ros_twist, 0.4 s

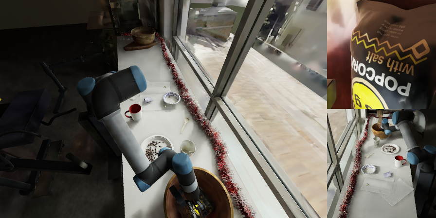R 481 -733 57, 17 -55 -82, -25 78 -57, 85. Camera 319 -729 836, 15 62 -77, 97 -23 0

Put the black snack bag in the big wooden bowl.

twist: {linear: {x: -0.010, y: 0.035, z: 0.050}, angular: {x: 0.00, y: 0.00, z: 0.00}}
gripper: {position: 0.085}
